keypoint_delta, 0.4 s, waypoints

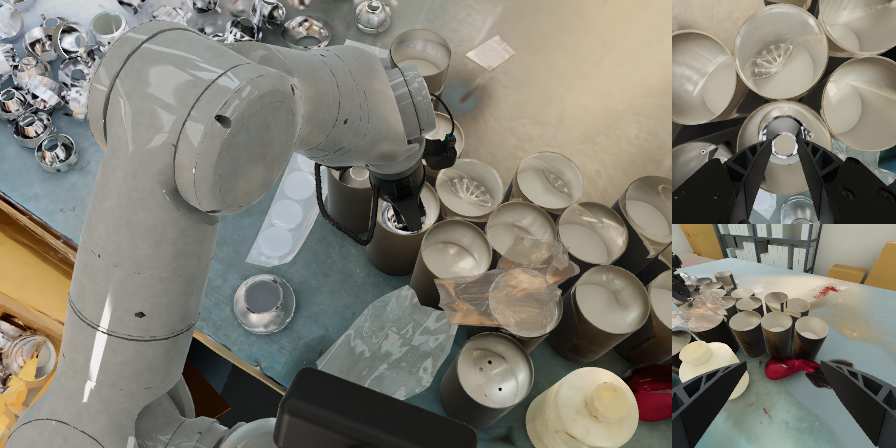R 487 743 89, 0 58 81, 100 -1 1, 89. L 97 842 433, 18 98 5, 28 0 -96, 37. Camera 989, 0 90 44, 100 0 0

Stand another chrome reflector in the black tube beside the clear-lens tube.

L501510500498499505500500496
